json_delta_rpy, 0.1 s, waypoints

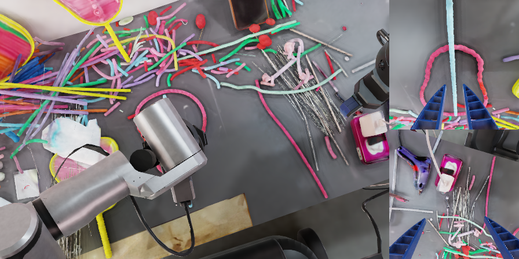R 295 -337 178, -10 -3 -99, -28 96 -1, 101. L 341 37 40, 10 -1 -99, 8 100 0, 28. Camera 211 37 1002, 15 -5 -99, -32 -95 0

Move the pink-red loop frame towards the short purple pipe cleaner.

{"right": {"position": {"x": -0.7, "y": -0.4, "z": -0.7}, "rotation": {"roll": -0.1, "pitch": 0.0, "yaw": -0.1}, "grip": 1.00}, "left": {"position": {"x": 1.1, "y": 0.0, "z": -3.9}, "rotation": {"roll": -0.1, "pitch": 0.0, "yaw": -0.3}}}
